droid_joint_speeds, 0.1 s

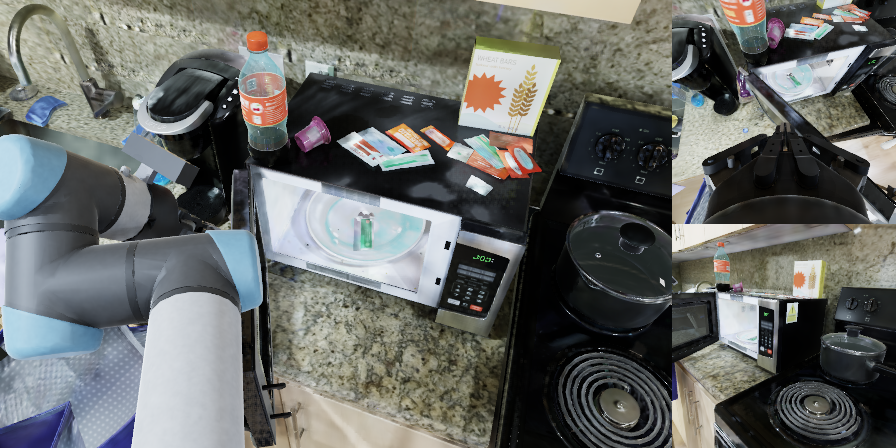R joints -150 -85 90 -122 -115 39, 520 337 335, 58 -15 -80, -26 -96 0, 1. Camera 148 1 859, 63 24 -74, 36 -93 0

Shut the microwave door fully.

[0.00, 0.00, -0.01, 0.03, 0.00, 0.01, 1.00]
